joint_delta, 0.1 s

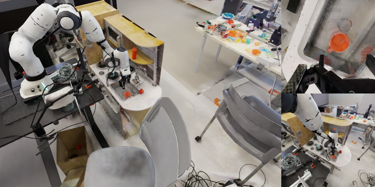R joints -12 51 -6 -109 4 162 40, 569 -189 73, 1 -2 -100, 86 51 -1, 78. Camera 96 -1190 1118, 36 59 -72, 85 -53 0

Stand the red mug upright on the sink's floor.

R499502501502502501503501
